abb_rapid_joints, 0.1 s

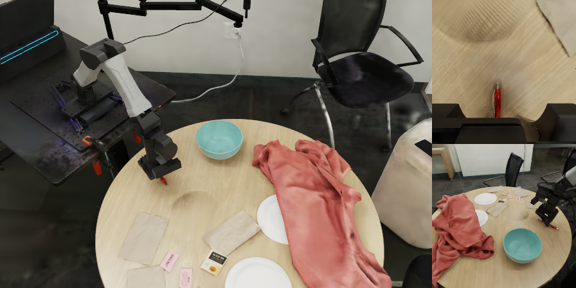R joints -6 132 80 -29 4 12, 386 -45 14, 14 -9 -99, -32 -95 4, 51. Camera 1086 -581 1070, -42 54 -73, 79 61 -1
MoveAbsJ [-6.3,132.3,79.9,-29.0,4.3,12.1], vmax, fine, tool0;
g_MoveTo 50.6;

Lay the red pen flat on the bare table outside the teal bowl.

MoveAbsJ [-4.8,130.5,80.1,-30.0,2.8,13.3], vmax, fine, tool0;
g_MoveTo 73.6;
